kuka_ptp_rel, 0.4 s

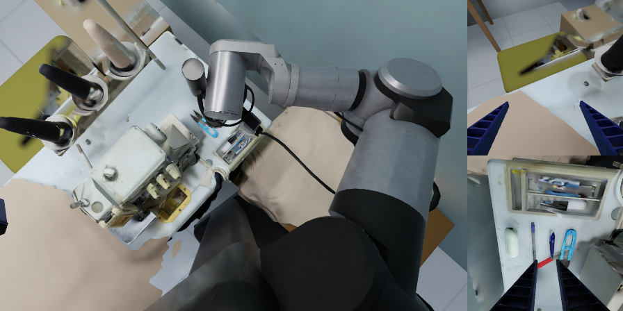R joints -28 -65 33 -118 -59 85 121, 305 -275 96, 0 -1 -100, -30 96 -1, 29. L joints -3 29 24 -126 46 74 103, 437 331 230, 78 -19 -60, -26 -97 -3, 103. Camera 169 -201 727, 2 -4 -100, -60 -80 2

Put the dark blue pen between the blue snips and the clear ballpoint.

END
